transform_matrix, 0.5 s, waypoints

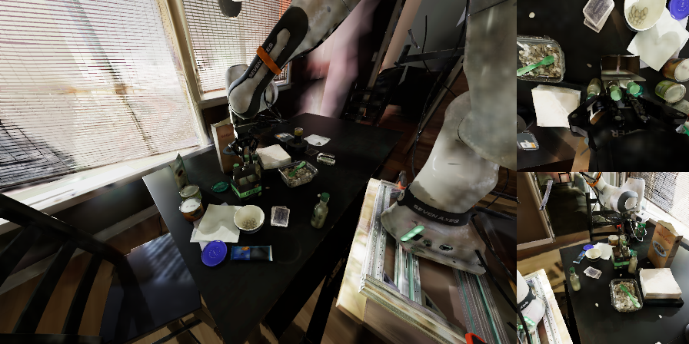R 603 69 184, 0 0 -100, 44 90 0, 27. Camera 193 497 541, 50 -63 -59, -80 -60 -4
matrix: -0.900 0.435 -0.004 0.603 0.435 0.900 -0.003 0.069 0.002 -0.004 -1.000 0.184; gripper: 0.027

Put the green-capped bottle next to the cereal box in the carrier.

matrix: -0.898 0.440 -0.008 0.606 0.440 0.898 0.002 0.069 0.008 -0.002 -1.000 0.160; gripper: 0.000
